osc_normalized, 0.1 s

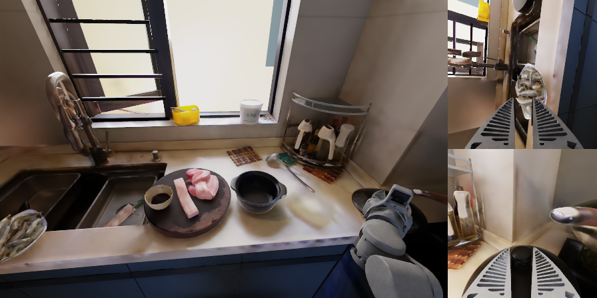R 465 -547 119, 64 -73 -25, -74 -67 5, 41. L 247 646 132, 88 10 -46, -44 -14 -89, 33. Base. Camera 46 23 580, 84 -1 -54, 0 -100 1

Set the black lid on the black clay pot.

[0.000, 0.019, 0.028, 0.000, 0.000, 0.000, 1.00, 0.000, 0.000, 0.000, 0.000, 0.000, 0.000, 0.41, 0.000, 0.000, 0.000]
